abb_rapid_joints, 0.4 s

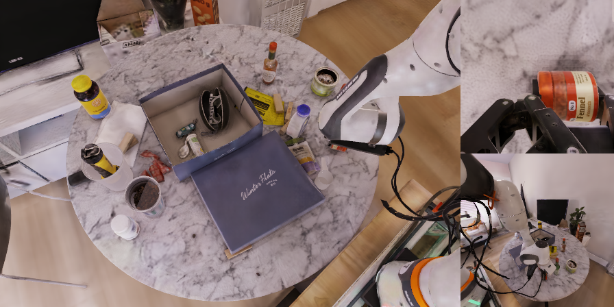R joints -29 32 -1 -142 19 175 8, 370 -245 17, 0 0 -100, 85 53 0, 47. Camera 240 320 884, 35 -28 -89, -65 -76 -1
MoveAbsJ [-28.6,32.2,-1.0,-141.9,19.4,175.3,8.5], vmax, fine, tool0;
g_MoveTo 47.3;

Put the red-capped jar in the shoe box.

MoveAbsJ [-24.9,22.3,-4.9,-147.3,17.8,170.8,10.3], vmax, fine, tool0;
g_MoveTo 7.0;
